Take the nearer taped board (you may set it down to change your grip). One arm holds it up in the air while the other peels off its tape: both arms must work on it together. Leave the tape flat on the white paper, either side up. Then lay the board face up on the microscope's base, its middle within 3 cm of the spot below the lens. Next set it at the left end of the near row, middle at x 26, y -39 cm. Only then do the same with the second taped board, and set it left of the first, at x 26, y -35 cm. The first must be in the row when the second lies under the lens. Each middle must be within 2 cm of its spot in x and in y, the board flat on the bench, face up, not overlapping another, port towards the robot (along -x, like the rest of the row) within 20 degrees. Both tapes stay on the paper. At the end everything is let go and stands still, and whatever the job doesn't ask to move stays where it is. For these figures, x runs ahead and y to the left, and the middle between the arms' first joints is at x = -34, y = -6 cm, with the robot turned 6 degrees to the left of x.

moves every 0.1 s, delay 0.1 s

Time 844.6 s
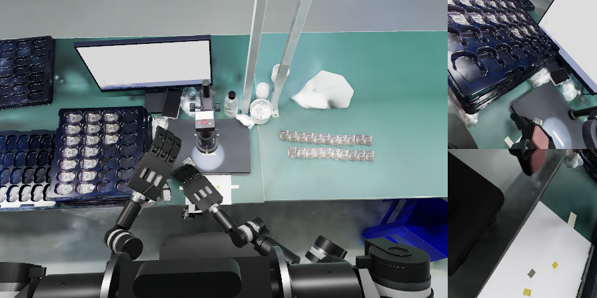C570 R465857316404528490508556582117e579794244 L445803337567570525532504405118e410786201

R505500509500506500500e489497489
R506501509500506500500
R506500510500507500500
R505500509499506501500
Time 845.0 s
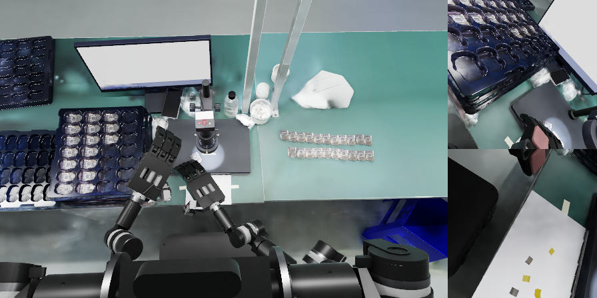C570 R467857321404528500516556581117e575793241 L445803337567570525532504405118e410786201

R502500505499503501500
R503500505500503500500
R505500506500504500500
R505501506500504500500
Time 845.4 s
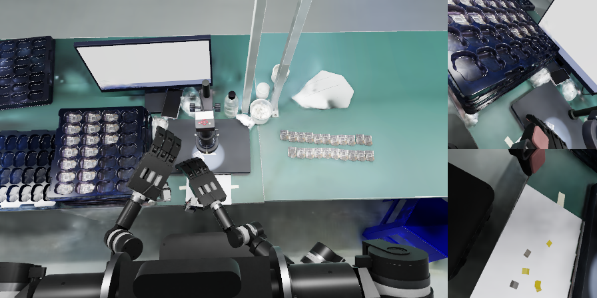C570 R469857324404528506521556580117e572792239 L445803337567570525532504405118e410786201

R504500506500504500500
R503500504500503500500
R502500504500503500500
R503501504500503500500
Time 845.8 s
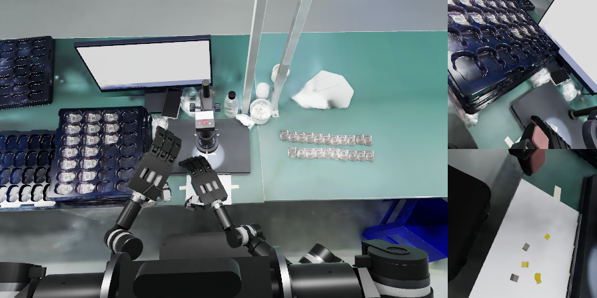C570 R470857326405528511525556579117e570791239 L445803337567570525532504405118e410786201

R503500503500503500500
R503500503
R502500503499502500500
R503500503500503500500
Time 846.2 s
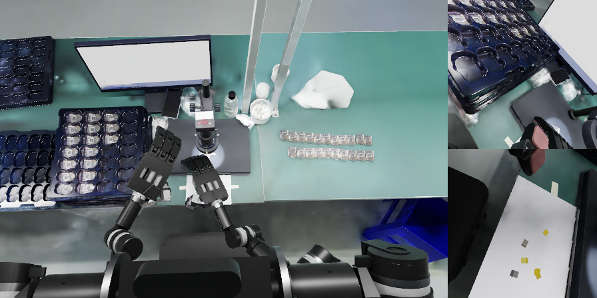C570 R472857328405528515528556578117e569790238 L445803337567570525532504405118e410786201

R502500502
R501501502500501500500
R502500502
R501500501500501500500
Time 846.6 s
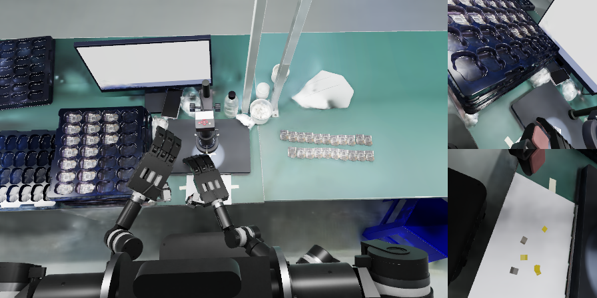C570 R472857329405528517530556577117e568790238 L445803337567570525532504405118e410786201

hold
R498500499
R498500499
R498500499
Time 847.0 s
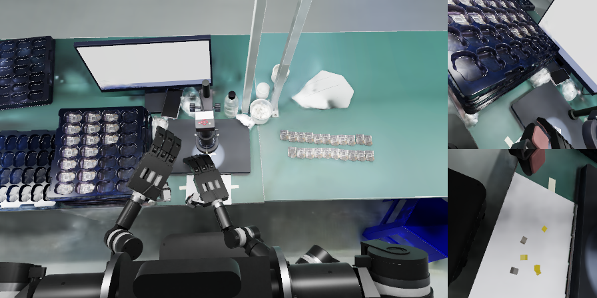C570 R472857329406528518531556577117e567790238 L445803337567570525532504405118e410786201

R498500500
R497500500
R497500499
R498499499
